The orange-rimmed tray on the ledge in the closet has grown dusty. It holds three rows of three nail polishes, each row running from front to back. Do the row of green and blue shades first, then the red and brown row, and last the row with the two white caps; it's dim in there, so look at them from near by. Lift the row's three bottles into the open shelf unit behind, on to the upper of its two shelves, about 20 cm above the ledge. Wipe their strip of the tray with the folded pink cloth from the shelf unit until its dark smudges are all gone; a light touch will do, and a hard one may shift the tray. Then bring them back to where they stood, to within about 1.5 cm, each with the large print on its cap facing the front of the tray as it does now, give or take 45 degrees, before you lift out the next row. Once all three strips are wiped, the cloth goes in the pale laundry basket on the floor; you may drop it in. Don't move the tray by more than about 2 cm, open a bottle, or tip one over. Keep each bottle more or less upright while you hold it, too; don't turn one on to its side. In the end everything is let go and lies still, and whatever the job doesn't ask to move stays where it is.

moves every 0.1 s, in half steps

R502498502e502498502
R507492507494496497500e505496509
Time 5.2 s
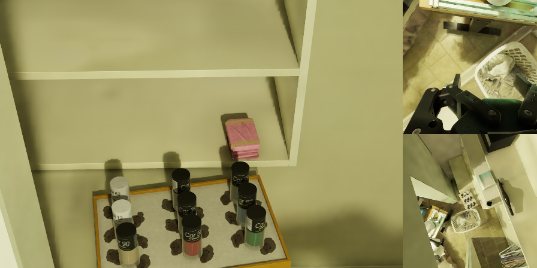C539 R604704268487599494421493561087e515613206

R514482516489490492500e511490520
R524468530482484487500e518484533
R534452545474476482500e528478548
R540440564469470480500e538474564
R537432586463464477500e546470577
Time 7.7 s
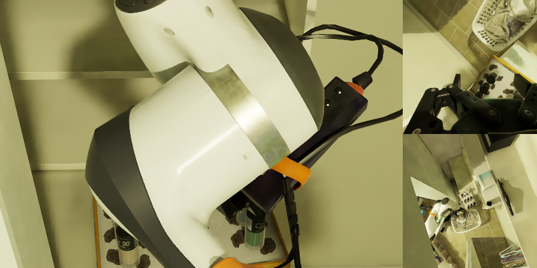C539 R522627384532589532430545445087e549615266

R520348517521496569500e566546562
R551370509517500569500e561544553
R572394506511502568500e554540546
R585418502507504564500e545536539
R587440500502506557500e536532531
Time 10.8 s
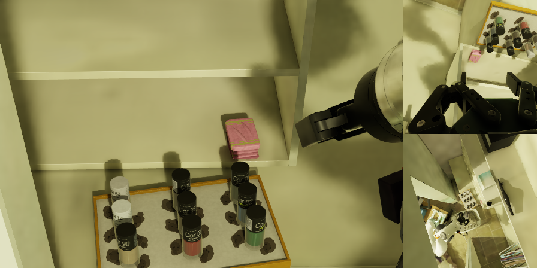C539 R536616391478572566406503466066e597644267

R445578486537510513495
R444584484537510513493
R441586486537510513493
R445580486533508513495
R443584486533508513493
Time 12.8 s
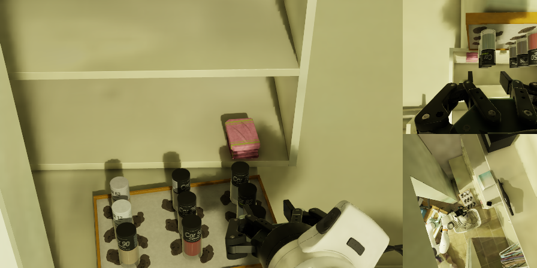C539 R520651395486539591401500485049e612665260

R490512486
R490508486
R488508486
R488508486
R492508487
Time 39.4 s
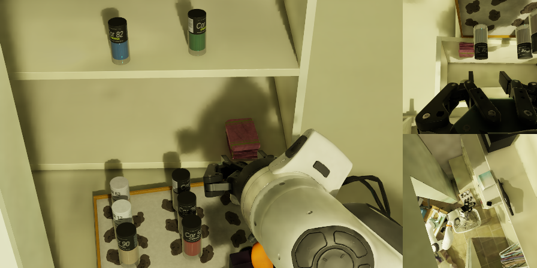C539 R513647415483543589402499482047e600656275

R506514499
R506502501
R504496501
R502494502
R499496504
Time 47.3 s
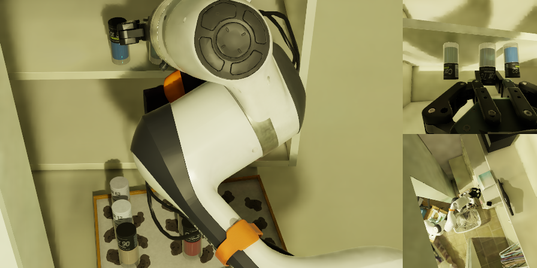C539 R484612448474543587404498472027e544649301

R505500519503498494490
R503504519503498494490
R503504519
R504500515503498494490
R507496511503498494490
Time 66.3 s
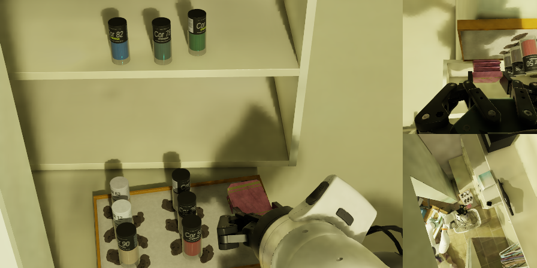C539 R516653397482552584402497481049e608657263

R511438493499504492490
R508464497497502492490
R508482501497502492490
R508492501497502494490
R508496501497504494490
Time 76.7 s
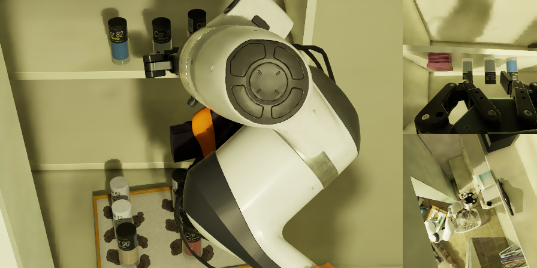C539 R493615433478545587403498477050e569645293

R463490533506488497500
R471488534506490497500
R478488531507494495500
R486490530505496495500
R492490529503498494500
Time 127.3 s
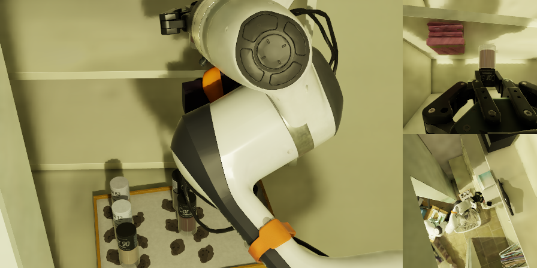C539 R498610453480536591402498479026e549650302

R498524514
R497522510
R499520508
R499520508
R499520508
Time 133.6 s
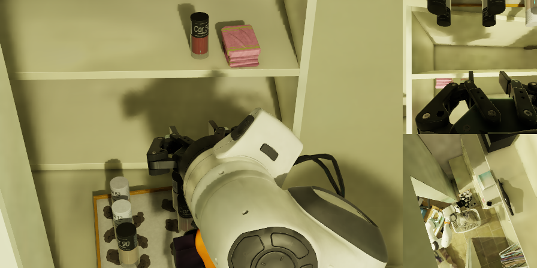C539 R495632410480533592402499479047e593651279

R500570427500508498500
R501568436500508498500
R504550454501508496500
R508544471501506496500
R510540485499506496500
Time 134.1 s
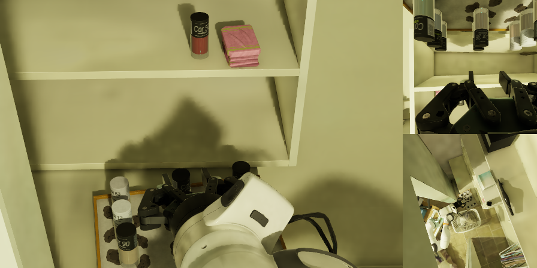C539 R493643400480532593402499480047e598652274

R511540495498506498500
R512540500498508498500
R512534502498506498500
R512526502501506496500
R512520504501506496500
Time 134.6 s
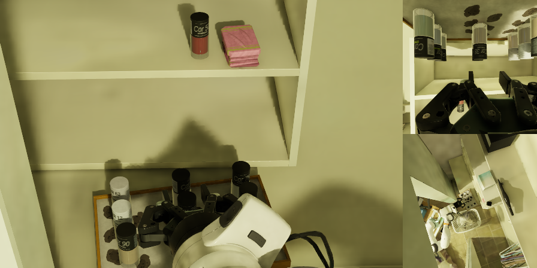C539 R493649399481532593402499480047e600654273

R511520506501506496500
R511520508498506498500
R511522510498506498500
R511516508498506498500
R509510507501506496500
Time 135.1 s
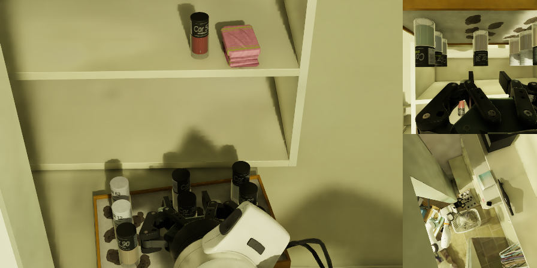C539 R493652400481532593402499481047e600655274

R509506505
R509504505
R509504505
R509502505
R509502505
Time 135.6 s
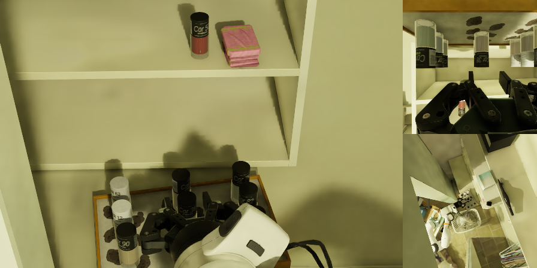C539 R494652400482532593402499481047e600655274

R508500503
R504500503
hold
hold
hold
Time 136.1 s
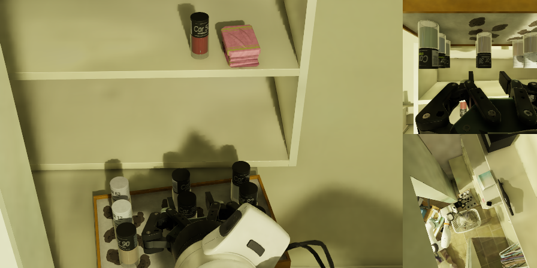C539 R494653400484532593402500483047e600655274

hold
hold
hold
hold
hold
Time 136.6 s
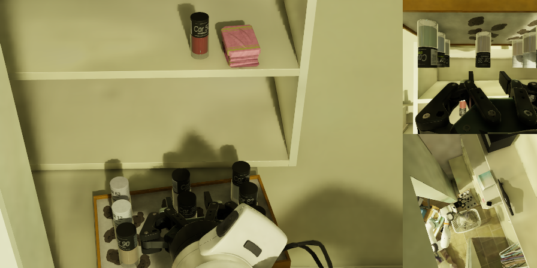C539 R494652400484532593401501483047e599654274

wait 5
R497508510
R495516520
R491528533
R486534542
R480532542
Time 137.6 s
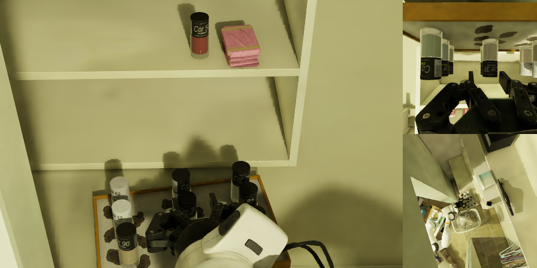C539 R496657405487533593401502485047e599654275

R477526537501494504500
R478512525501494504500
R482504514501494504500
R483498506501494504500
R484498502501492504500
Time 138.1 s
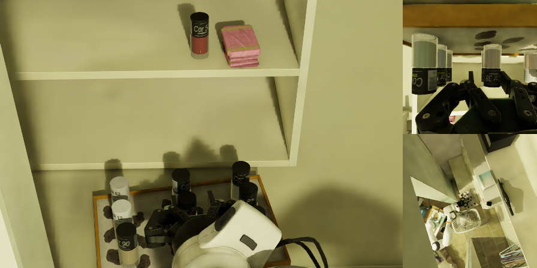C539 R495660408487533594401501486047e597655278

R482500502501492504460
R482500502502494502460
R486502502500494502460
R490502501500496502466
R494502501500498502473
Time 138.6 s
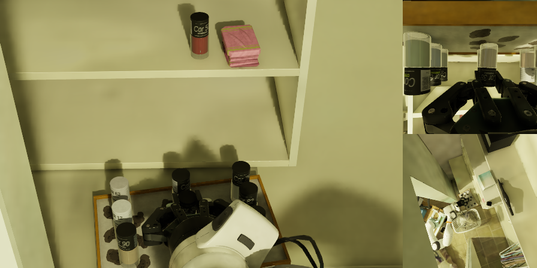C539 R493659408484532593401501483027e597655278

R498502500500498502473
R498502500500498500473
hold
hold
hold
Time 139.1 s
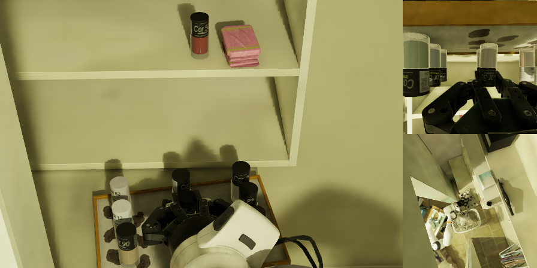C539 R493659409483532593402500483027e597656279

hold
R501486496
R501468494
R502432488
R504396484
R504362484
R504346488
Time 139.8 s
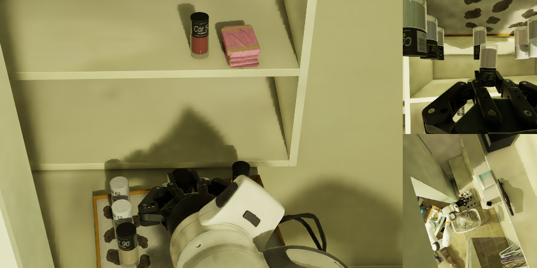C539 R492645407480531593402498480027e596655279

R489344507497502495490
R475346523497500494490
R455358548497498494490
R442366567497496494490
R436376582497496494490
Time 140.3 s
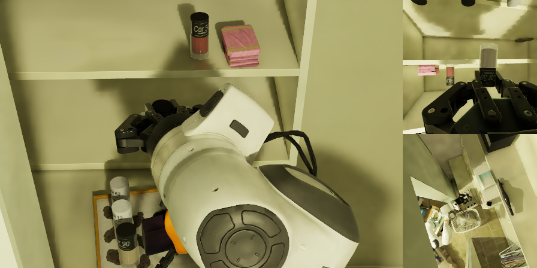C539 R484620412475530592403498474027e585649285

R435382592497496494490
R446410598497498494490
R458432599497500495490
R471450593
R481468592
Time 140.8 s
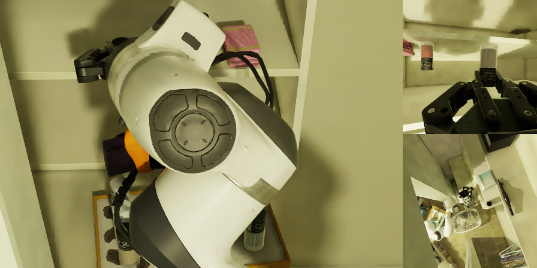C539 R472609429472532591404499470027e562647297

R485478593
R490484585
R494492576
R495498562
R499504552
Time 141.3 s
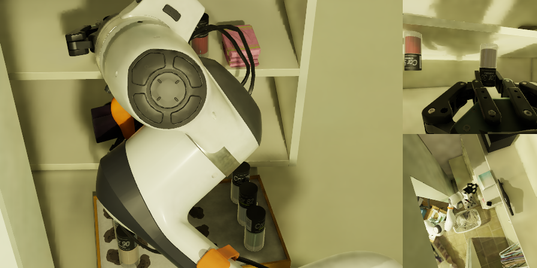C539 R468609442473532591404500472027e545649302

R500508542
R503510537
R504506527
R505508521
R503508519
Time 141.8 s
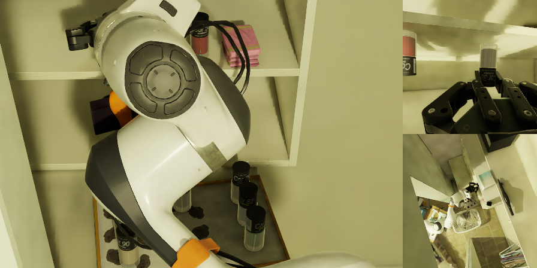C539 R467610448473532591404500472027e537651303

R504512517
R502514518
R502516518
R502512514
R503508510
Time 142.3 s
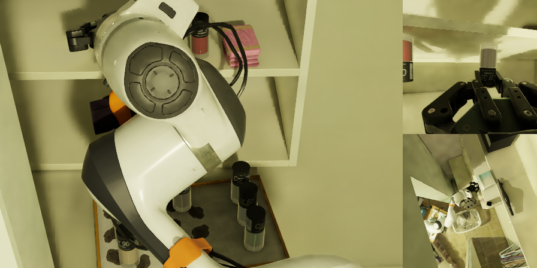C539 R467612450473532591404500472027e534652303

R505504507
R507502505
R508502503
R506504503
R504504503
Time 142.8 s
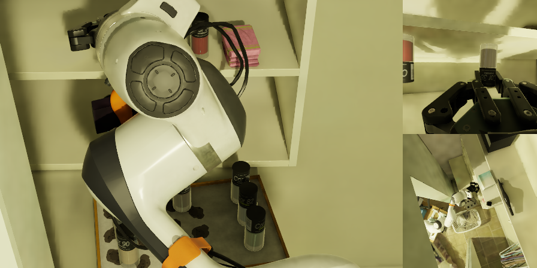C539 R467612450474532591404500472027e533652303

hold
hold
hold
hold
hold
hold
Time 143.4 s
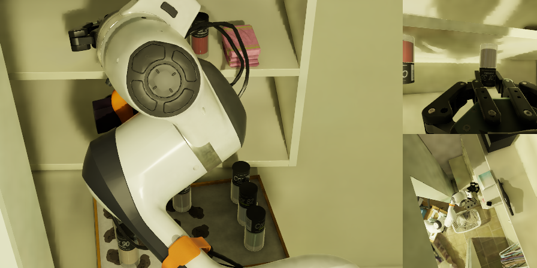C539 R467613451473532591404500472027e533652303

hold
R502508498
R502514498
R502514498
R503510496
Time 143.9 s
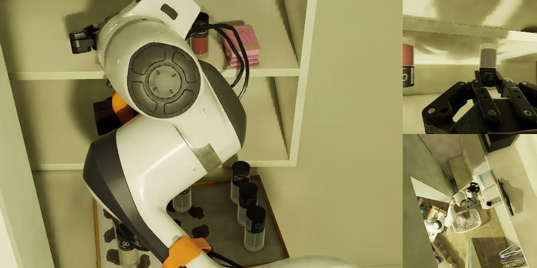C539 R467614451473533591404500472027e533652303

R503506494
R503502494
R503502494500500500520
R503502494500500500520
R503502494500500502520
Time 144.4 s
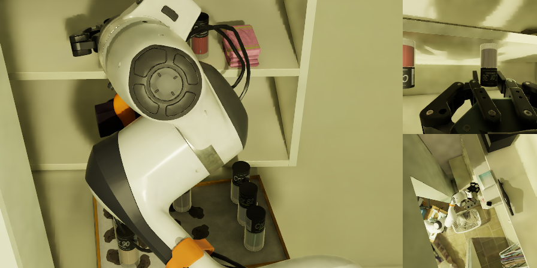C539 R468614451473533591404501471038e534653303

R501500496500500502513
hold
hold
hold
hold
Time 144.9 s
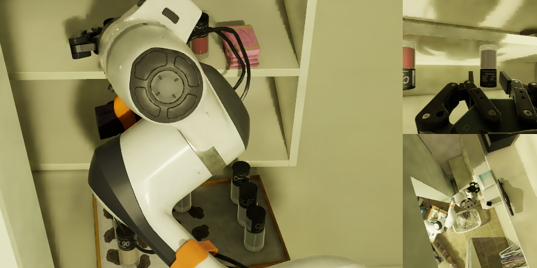C539 R468615450473533591404501471047e536652303

hold
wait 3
R506500487
R510498473
R520498444
R529498421
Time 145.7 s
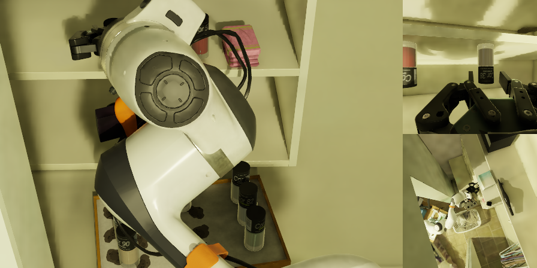C539 R468613447471532590405498470047e542652303

R529502423
R534514414497504494500
R535528408495506493500
R538536402495506493500
R545548405493510491500
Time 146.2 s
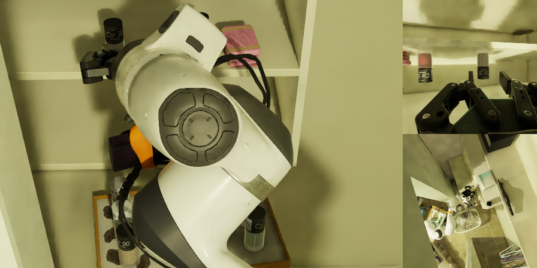C539 R474615433471532590405497470047e562650298

R552560412493512491500
R556568419493512491500
R557572427493514491500
R556572431493514493500
R555570435493514493500
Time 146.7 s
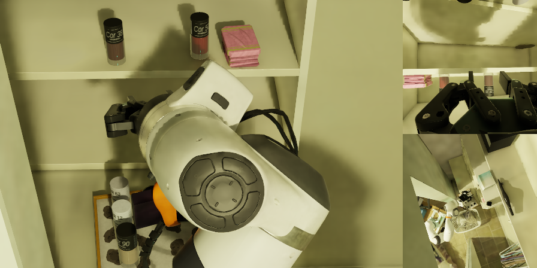C539 R482628421475537589403498474047e579649290

R541546451497512494500
R539548455497510494500
R538552457497510495500
R540558457497512495500
R535542466499510496500
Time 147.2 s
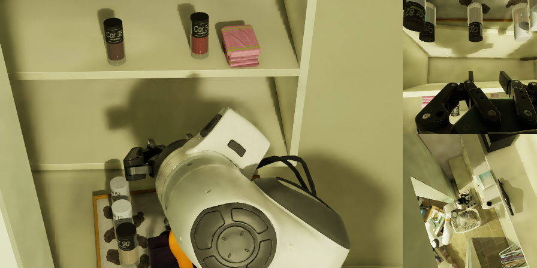C539 R489640414480542588402498479047e587649284

R527538478503508496500
R520532487503506496500
R515532494505506497500
R512528498505506497500
R510522499505506497500
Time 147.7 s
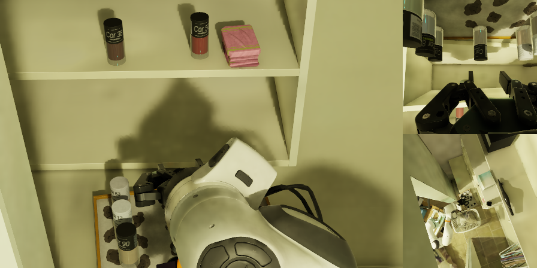C539 R491649412482544588402498480047e591651282

R508512499505504497500
R508506501505504497500
R508504503505504497500
R507506505505504497500
R507506507506504497500
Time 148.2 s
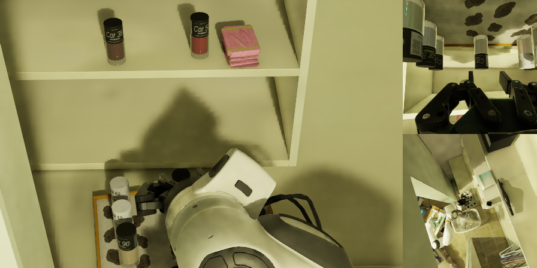C539 R491653412482544588402498481047e592652282

R505504507506504497500
R503498505506504497500
R504492503506502499500
R504486503506502499500
R504484503506502499500
R504484503506502499500
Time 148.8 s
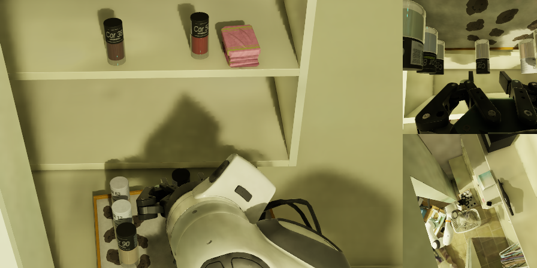C539 R492655412483544588402499481047e592653282

R502484502506502497500
R502486502506502499500
R500488500
R500492500
R498494498
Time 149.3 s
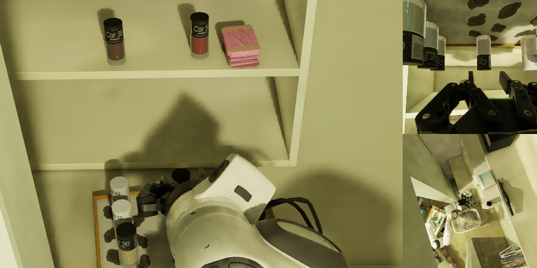C539 R492653412484542589402499482047e592653282

hold
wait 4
R501510510
R500518518
R496530532
R492540545
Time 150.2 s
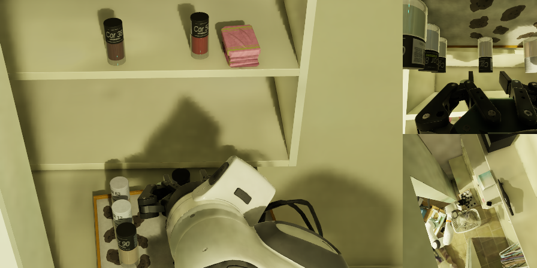C539 R493654413485542590401500483047e592653282

R487538549
R484532546
R485518536
R487510524
R487504518
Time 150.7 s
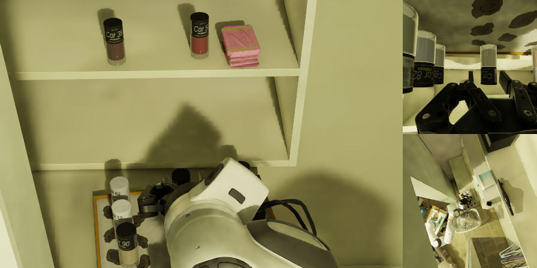C539 R492659418486542590401501484047e589654285

R490504515
R490506513500496502460
R488506513500496502460
R490506511498496502460
R493506509498498500465
